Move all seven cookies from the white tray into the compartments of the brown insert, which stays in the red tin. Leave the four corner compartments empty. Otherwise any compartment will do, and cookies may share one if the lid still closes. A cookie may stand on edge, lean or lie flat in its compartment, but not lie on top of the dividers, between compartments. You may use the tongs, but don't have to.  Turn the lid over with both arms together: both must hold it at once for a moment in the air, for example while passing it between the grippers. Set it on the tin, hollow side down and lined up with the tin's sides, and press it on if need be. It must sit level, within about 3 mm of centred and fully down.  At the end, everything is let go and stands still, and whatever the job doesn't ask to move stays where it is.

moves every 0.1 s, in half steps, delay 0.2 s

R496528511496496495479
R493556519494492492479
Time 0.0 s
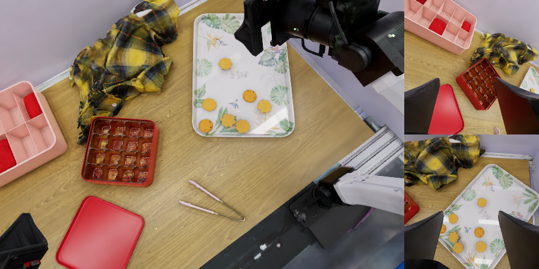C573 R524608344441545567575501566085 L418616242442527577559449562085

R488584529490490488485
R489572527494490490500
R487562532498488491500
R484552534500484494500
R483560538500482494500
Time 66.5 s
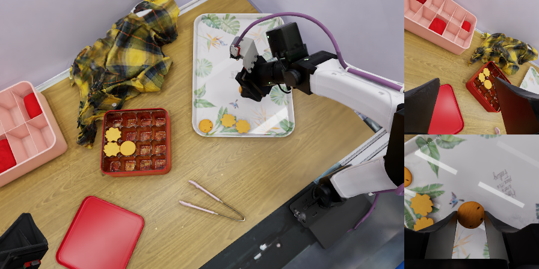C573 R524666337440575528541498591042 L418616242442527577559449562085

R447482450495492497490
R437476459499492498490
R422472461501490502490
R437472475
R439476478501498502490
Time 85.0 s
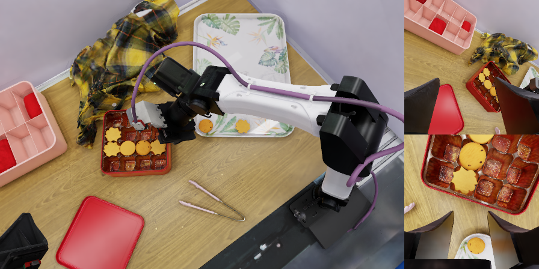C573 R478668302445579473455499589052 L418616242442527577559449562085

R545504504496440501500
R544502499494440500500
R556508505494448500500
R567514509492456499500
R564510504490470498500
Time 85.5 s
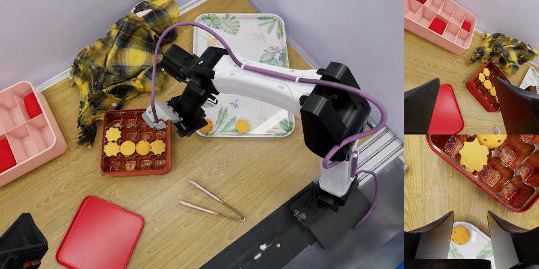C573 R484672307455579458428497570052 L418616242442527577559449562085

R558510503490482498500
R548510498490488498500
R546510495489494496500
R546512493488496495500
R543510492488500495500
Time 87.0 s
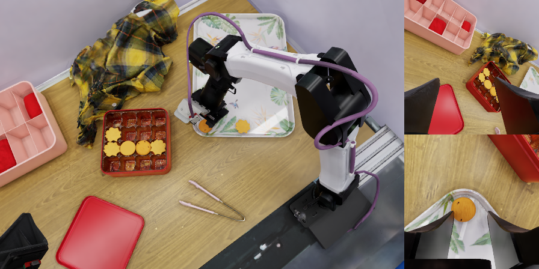C573 R498680314461579453420496560052 L418616242442527577559449562085

R516494484489502493500
R516494484490502495500
R512494487490502495500
R508496491493502498500
R505496496
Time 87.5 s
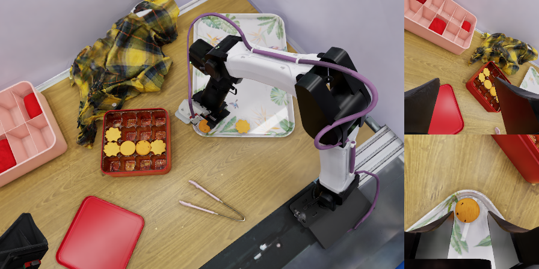C573 R499679313462578451420498560052 L418616242442527577559449562085

hold
hold
hold
hold
hold
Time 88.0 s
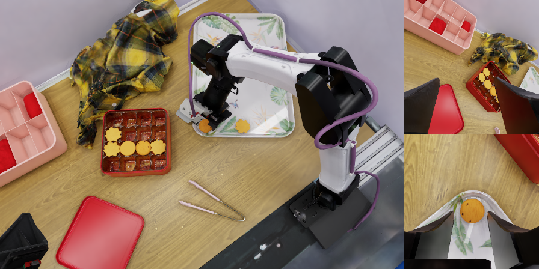C573 R500679312462577449420501560052 L418616242442527577559449562085

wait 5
R497508503
R497514503503504500500
R496520501
R497522500
R499524498
R500526497
R500530497
R502528496
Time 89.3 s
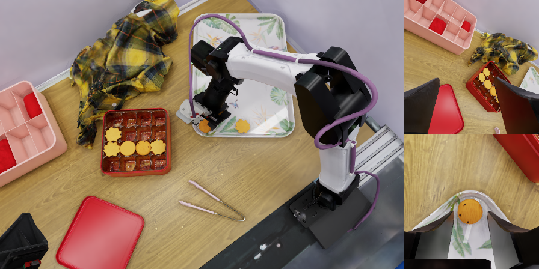C573 R500681312461577450421499561052 L418616242442527577559449562085

R502522496
R502518496
R503514495
R503514495
R505514493
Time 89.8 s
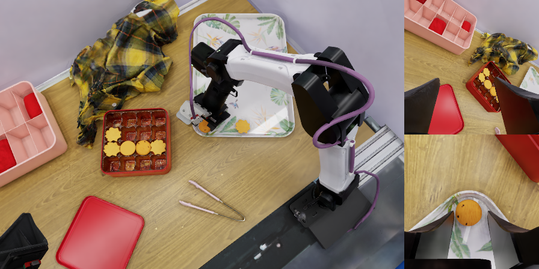C573 R499682312460577450421498561052 L418616242442527577559449562085

R503512495
R502510496
R500504500
hold
hold
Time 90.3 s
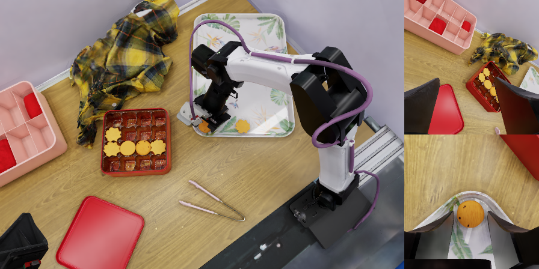C573 R500684312461577450422500562052 L418616242442527577559449562085

R503500500500502500481
R501500502500502500481
R503500500499500498487
R503500497499500498492
R503500497499500498492
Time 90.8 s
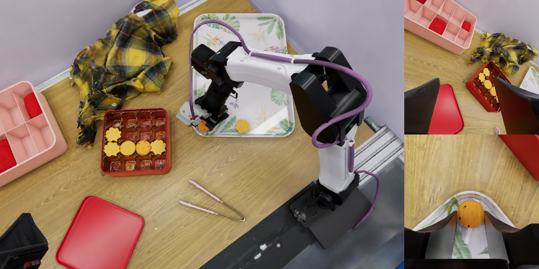C573 R500684312460577451422499562042 L418616242442527577559449562085

R503500497499500498492
R503500497
R503500497
R503500497
R503500497
R503500497
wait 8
R503452497
R503406497
R476370497
R444344505509504508490
R432366503510520512490
R435400492508534512490
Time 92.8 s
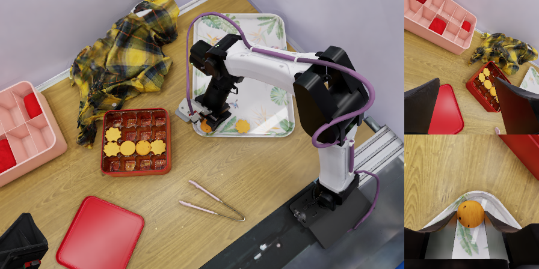C573 R499674312463577448422506563042 L418616242442527577559449562085

R431432490503548510490
R412448498504556515490
R390454503508560519490
R376452505512562521490
R398448518514548522490
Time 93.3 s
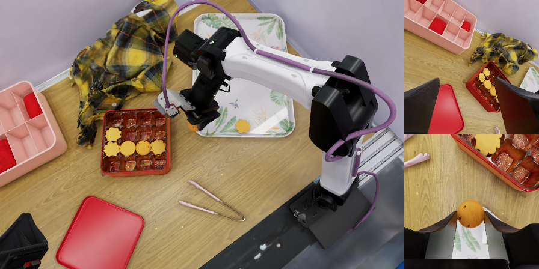C573 R490666306455577455439511579041 L418616242442527577559449562085

R392440523516550526490
R389436526516552526490
R405438527516542526490
R402436520518544527490
R402434523518550527490
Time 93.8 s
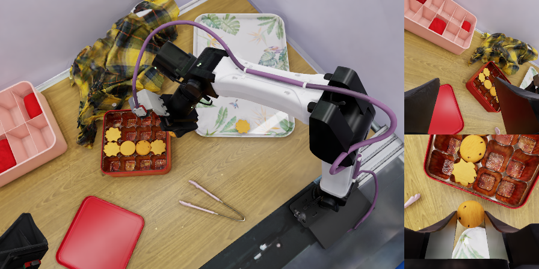C573 R477665303446579469463511592041 L418616242442527577559449562085

R391442526519554529490
R386450520517550530490
R403452524516538528490
R416472531515526527490
R429488537513518525490
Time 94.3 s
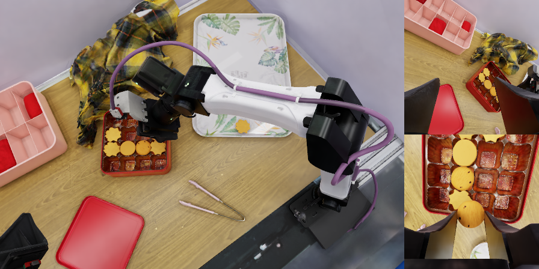C573 R467664300441579484483508598041 L418616242442527577559449562085

R430494535515510527490
R435490531516508526490
R439488528516506526490
R444488524515504524490
R447488521514502522490
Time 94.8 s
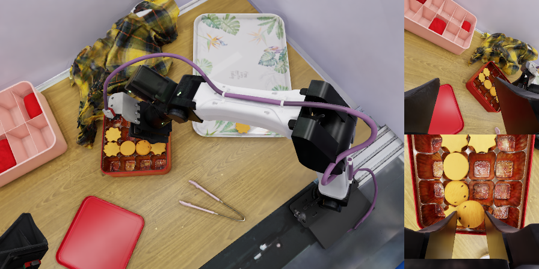C573 R462669301439578489492507599041 L418616242442527577559449562085

R449488520514502522490
R450488518514502522490
R450486518514502522490
R450480518514502522490
R455480517512502521490
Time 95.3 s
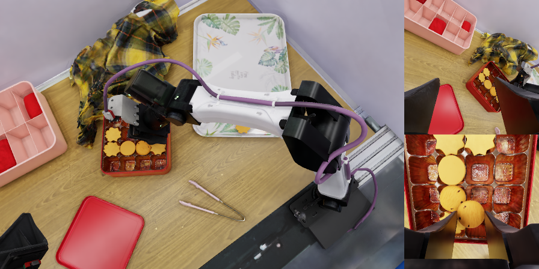C573 R461672302438578490492507599041 L418616242442527577559449562085

R457480518514502520490
R459480516513502518490
R460480518513502518490
R460480518513502518490
R462480517513500518490
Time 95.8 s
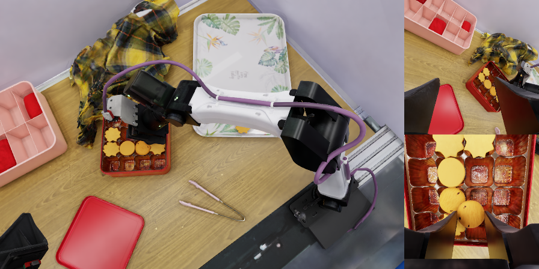C573 R459672302437577491492506600041 L418616242442527577559449562085

R466480516509500516490
R473480512507500515490
R481482511506500510490
R486484509505500509490
R494488505
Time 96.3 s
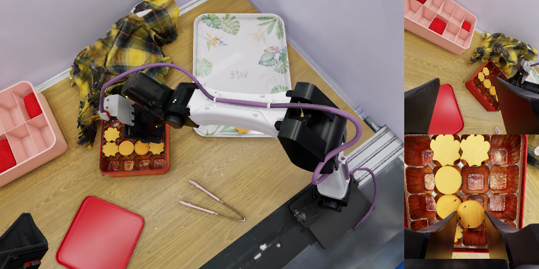C573 R455671303433574494493501600041 L418616242442527577559449562085

R498490501
R502494499
R503494497
R504496499
R503496497
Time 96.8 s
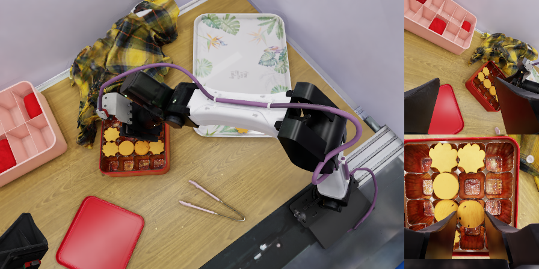C573 R454671304431572495493500600041 L418616242442527577559449562085

R503496497
R502492499
R500492500
R500492500
R500492500
R498492501
R497492505
R495492504
R495492504
R495492504
R497492505
R495492504
R495492504
R494492502
R497494503
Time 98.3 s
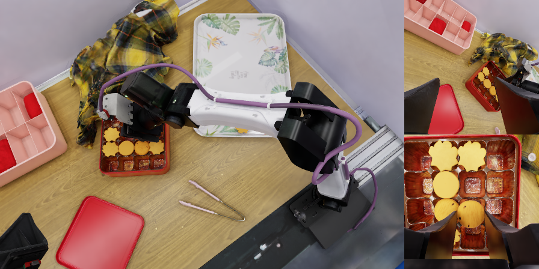C573 R455671304432573495493500600041 L418616242442527577559449562085

hold
hold
hold
hold
hold
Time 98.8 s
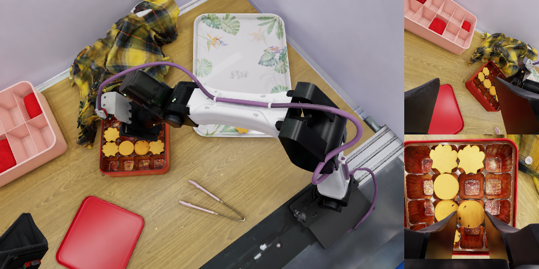C573 R454670304431572495493500600041 L418616242442527577559449562085

R499506498
R499508498
R499510498499500498514
R500508500499500498515
R500508500499500498512
R500510500
R500510500
R500510500
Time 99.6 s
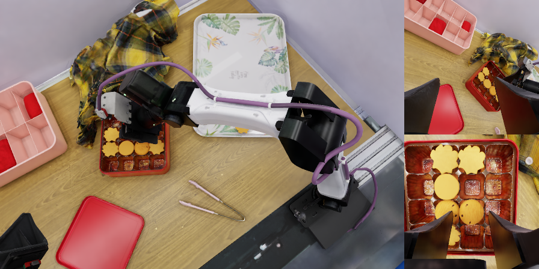C573 R454670304431572495492500600055 L418616242442527577559449562085

R500510500
R523474502
R546438505
R555438509499514498509
R553438513500530500509
R553456510498546501507
R559490511496556495500
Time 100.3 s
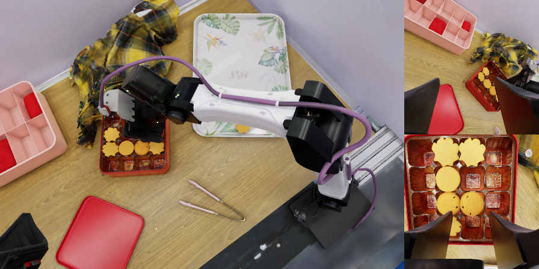C573 R458666304432573495494501600060 L418616242442527577559449562085

R568512516496564493500
R568510519499566496500
R569500520500568500500
R569488523503568503500
R569486526504568505500
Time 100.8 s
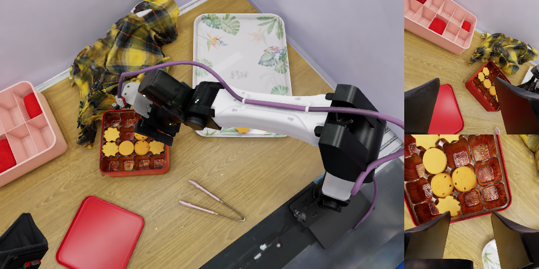C573 R469666305438577511521503598063 L418616242442527577559449562085

R569492526504568505500
R572498523503570503500
R575502523504570502500
R577502524503570500500
R582502523503570500500
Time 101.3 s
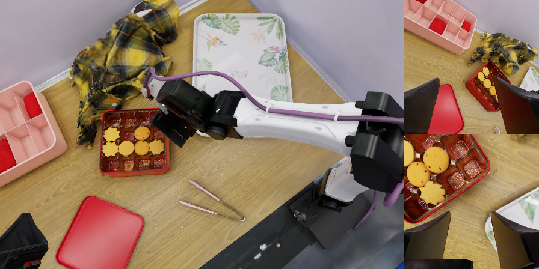C573 R483666308447579532556503583063 L418616242442527577559449562085

R586506521502570499500
R592510519502570496500
R598514520502570493500
R601514520502572493500
R603514520502572493500
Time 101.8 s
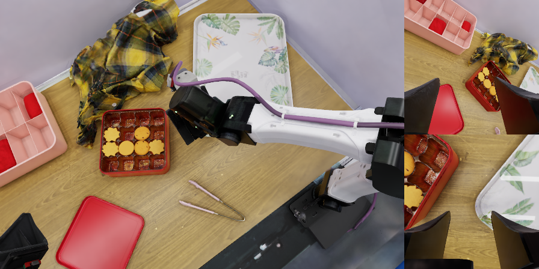C573 R492667310460579546578504562063 L418616242442527577559449562085

R605514519504572492500
R596512518502572490500
R586512519504572489500
R596518518504562489500
R603520523505550490500
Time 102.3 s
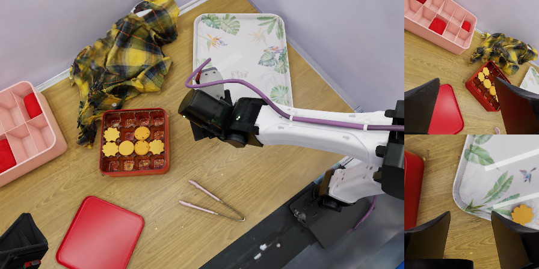C573 R504669311479582554595504531063 L418616242442527577559449562085

R593520523508538491500
R595524519508526491500
R578520515510518494500
R573520515510512494500
R560516518510510497500
